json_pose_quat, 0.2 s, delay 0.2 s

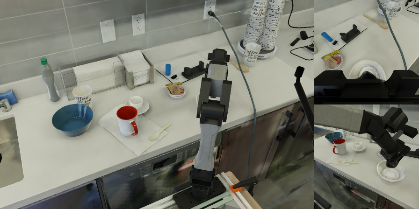R 347 -277 108, 53 -42 -73, -62 -78 0, 45. Camera -475 401 921, 68 -33 -65, -44 -90 -1
{"arm": {"position": [0.347, -0.277, 0.108], "rotation": [0.121, 0.878, -0.307, 0.345], "gripper": 0.045}}

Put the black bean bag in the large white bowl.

{"arm": {"position": [0.349, -0.278, 0.088], "rotation": [0.119, 0.880, -0.307, 0.342], "gripper": 0.039}}
